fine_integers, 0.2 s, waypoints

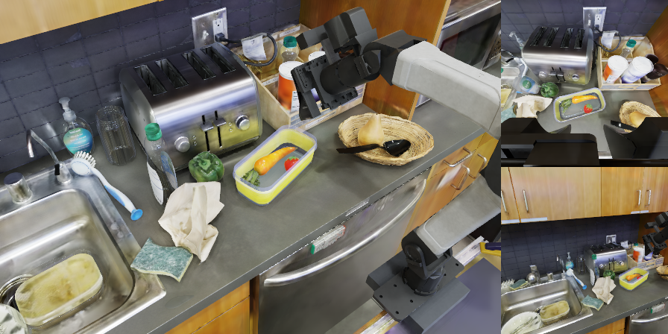R 341 4 245, 71 0 -70, 1 -100 1, 66. Camera -169 530 799, 58 -41 -71, -58 -82 0
34085,357,24522,28915,190,12137,6563

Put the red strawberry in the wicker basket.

35639,1089,16739,28854,1943,7547,6438
